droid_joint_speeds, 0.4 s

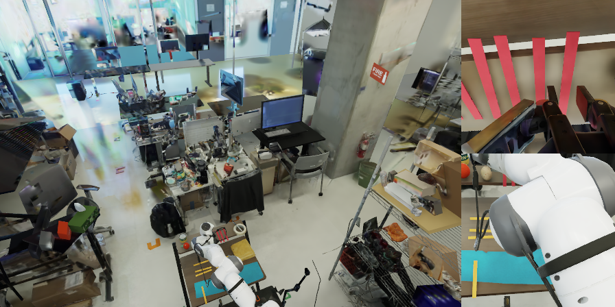R joints 25 66 -26 -61 27 144 2, 851 130 167, 37 -2 -93, 4 100 0, 27. Camera -528 370 2040, 77 -27 -57, -33 -95 0

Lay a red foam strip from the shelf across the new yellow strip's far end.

[-0.01, 0.03, 0.00, 0.02, 0.00, 0.01, 0.00, 0.69]
